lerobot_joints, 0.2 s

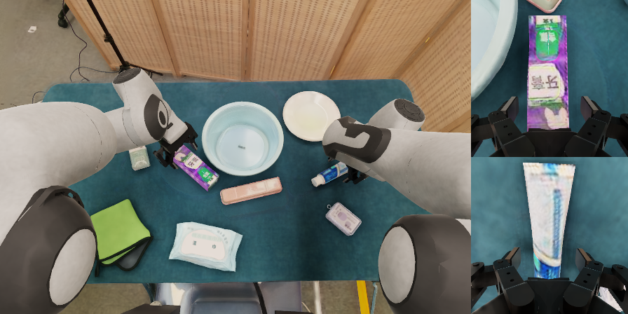R joints -4 27 -7 -125 16 145 -10, 527 -344 35, -7 11 -99, -86 -51 0, 70. L joints -7 30 2 -116 -23 132 96, 541 153 51, -22 -26 -94, -78 62 1, 78. Camera 226 -29 856, 37 2 -93, 5 -100 0
{"right_j1.pos": -3.9, "right_j2.pos": 27.4, "right_j3.pos": -7.3, "right_j4.pos": -124.6, "right_j5.pos": 16.4, "right_j6.pos": 145.3, "right_j7.pos": -10.2, "right_grip.pos": 82, "left_j1.pos": -6.7, "left_j2.pos": 29.7, "left_j3.pos": 1.7, "left_j4.pos": -115.8, "left_j5.pos": -23.3, "left_j6.pos": 131.6, "left_j7.pos": 95.9, "left_grip.pos": 92}

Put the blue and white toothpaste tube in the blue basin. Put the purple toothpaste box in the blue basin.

{"right_j1.pos": -4.4, "right_j2.pos": 28.9, "right_j3.pos": -6.9, "right_j4.pos": -124.1, "right_j5.pos": 16.9, "right_j6.pos": 146.5, "right_j7.pos": -10.7, "right_grip.pos": 78, "left_j1.pos": -6.5, "left_j2.pos": 31.2, "left_j3.pos": 1.5, "left_j4.pos": -115.1, "left_j5.pos": -23.6, "left_j6.pos": 132.4, "left_j7.pos": 96.3, "left_grip.pos": 87}
